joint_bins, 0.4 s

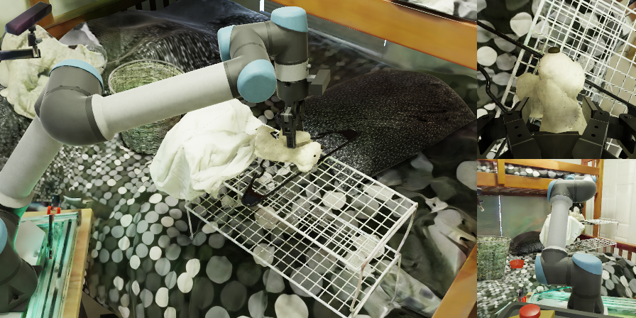R joints -172 -51 37 -80 -101 27, 744 196 446, 10 -18 -98, -34 -93 14, 62. Camera 614 -713 1168, -1 75 -66, 100 1 0

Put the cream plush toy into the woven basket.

129 130 125 130 125 129 188
